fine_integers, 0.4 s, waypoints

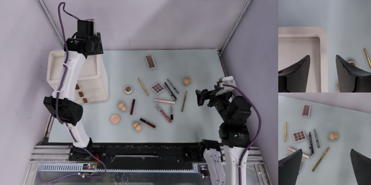R 229 -279 299, 96 23 -14, 24 -97 5, 85. L 466 258 310, 77 8 -64, 12 -99 1, 45. Camera -175 7 949, 51 3 -86, 1 -100 -2
22943,-27937,29913,-22578,-3255,-19813,8480,46599,25768,30990,-28034,-1733,-13176,4490

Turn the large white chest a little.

22942,-27937,29919,-22577,-3255,-19815,8480,48821,25939,27262,-27929,-1807,-13089,4411
